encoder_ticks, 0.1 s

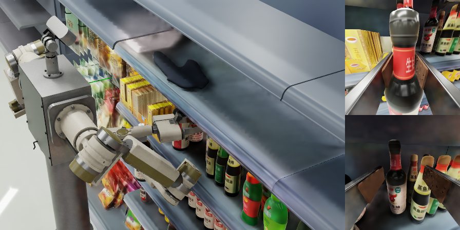R joints -48 87 -93 132 -106 -91, 517 -104 218, 96 -28 1, -28 -96 1, 69. L joints 77 59 -106 80 73 -105, 377 111 78, 97 -23 -2, -23 -97 0, 33. Camera -428 -1586 1343, 42 74 -53, 87 -49 0
1506,3039,987,3549,838,1016,69,2921,2722,847,2954,2880,848,33

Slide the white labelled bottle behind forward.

1524,3059,1019,3572,829,1031,67,2922,2713,859,2962,2876,831,0
